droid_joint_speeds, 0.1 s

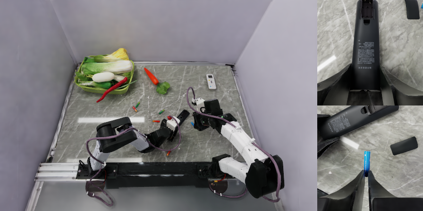R joints 16 62 39 -36 -13 -6, 223 -206 92, 45 36 -82, 47 -87 -12, 9. L joints -67 116 42 50 -26 -10, 240 -88 18, 73 -59 -34, -63 -78 0, 47. Camera -181 20 953, 52 -3 -85, -1 -100 2

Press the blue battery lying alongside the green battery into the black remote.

[0.11, 0.47, 0.40, -0.18, 0.29, 0.68, 1.00, 0.00, 0.00, 0.00, 0.00, 0.00, 0.00, 0.98]
